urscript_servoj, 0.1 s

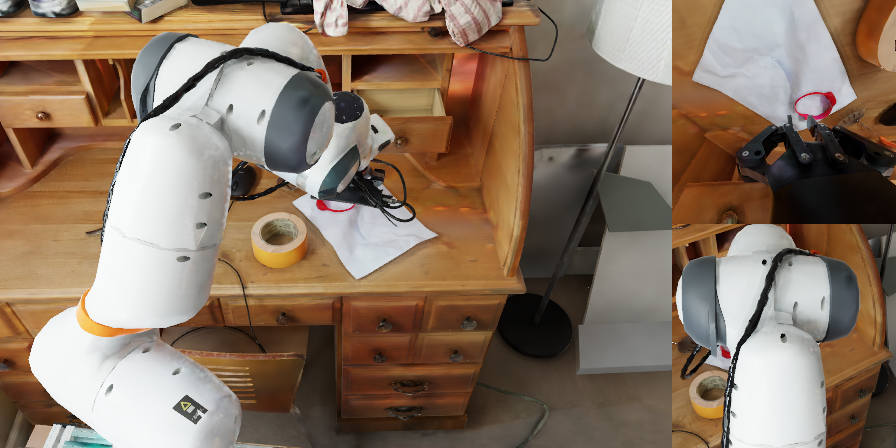R joints -26 32 9 -121 9 176 -22, 644 -202 82, 41 -4 -91, 12 99 1, 29. Camera -277 -248 957, 68 6 -73, 9 -100 0
servoj([-0.4605, 0.5498, 0.1609, -2.1042, 0.1598, 3.0738, -0.3891])
rq_move(167)

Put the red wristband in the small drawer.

servoj([-0.4495, 0.6089, 0.1519, -2.0761, 0.1583, 3.1069, -0.3822])
rq_move(166)
